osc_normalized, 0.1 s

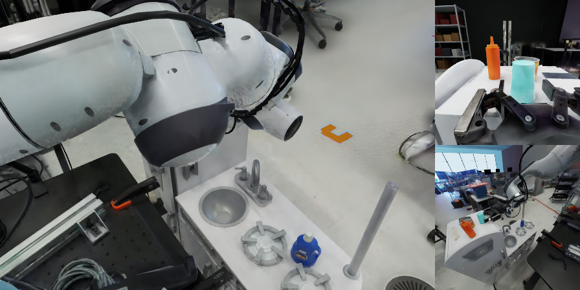R 629 404 405, -11 99 -1, 99 11 0, 73. Camera 190 -365 924, 40 62 -67, 84 -54 0

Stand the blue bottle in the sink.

[0.009, -0.058, 0.031, -0.112, -0.014, 0.003, -0.67]
